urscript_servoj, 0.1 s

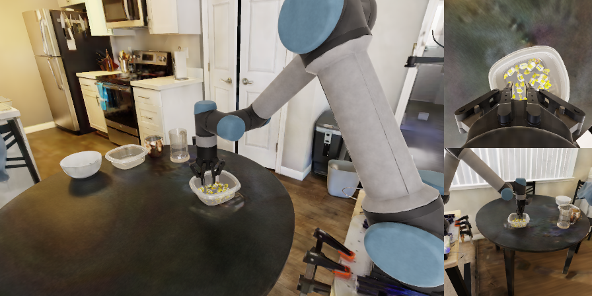R joints -195 -57 102 -136 -90 29, 623 -33 62, 0 0 -100, -69 -72 0, 25. Camera 129 582 551, 52 -75 -41, -82 -57 -1
servoj([-3.4112, -0.9884, 1.7840, -2.3690, -1.5741, 0.4987])
rq_move(180)

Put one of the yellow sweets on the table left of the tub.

servoj([-3.4206, -0.9394, 1.7889, -2.4194, -1.5741, 0.4871])
